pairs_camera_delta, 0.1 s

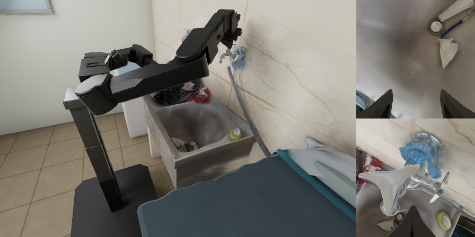R 261 -359 865, 38 37 85, 78 36 -51, 0. L -11 -134 1180, 39 84 38, -52 54 -67, 54. Camera 855, 0 -83 -56

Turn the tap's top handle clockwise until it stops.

R: position x=-17 y=-3 z=+12 rotation rx=-1.0 ry=+1.8 rz=+1.0 grip=+1 | L: position x=+0 y=+0 z=+0 rotation rx=+0.0 ry=+0.0 rz=+0.1 grip=+1
